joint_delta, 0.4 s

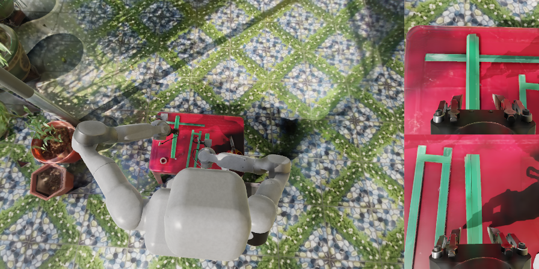R joints -15 62 -65 98 118 -8 69, 363 -34 16, 26 0 -97, 2 -100 0, 47. L joints -21 -47 96 -93 -135 11 -32, 481 186 67, 28 -13 -95, -1 -99 13, 52. Camera 50 -19 1378, 31 2 -95, 8 -100 1

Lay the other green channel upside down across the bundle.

R500502498495499501497501 L490576487463517522571499
